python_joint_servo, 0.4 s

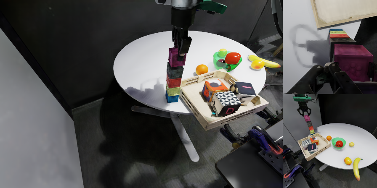R joints -5 11 29 -119 -6 128 -42, 524 223 263, -1 0 -100, -94 35 1, 46. Camera 144 540 546, 66 -25 -71, -43 -90 -8
arm.servo_j([-0.093, 0.189, 0.508, -2.084, -0.107, 2.241, -0.734])
arm.gripper.move(0.046)

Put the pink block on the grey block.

arm.servo_j([-0.090, 0.215, 0.502, -2.081, -0.127, 2.271, -0.713])
arm.gripper.move(0.006)
